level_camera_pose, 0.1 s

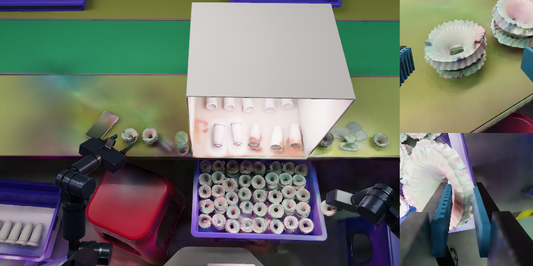R 537 1198 272, -8 99 7, 95 10 -28, 14. L -328 1077 518, 39 57 72, 87 4 -50, 75. Camera 1158, -1 89 46, 100 1 0
R634799318492599507595510472014 L418769380539557572587504450075

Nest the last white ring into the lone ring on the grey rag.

R644788324496599516586512450000 L418765370539558572587503451074
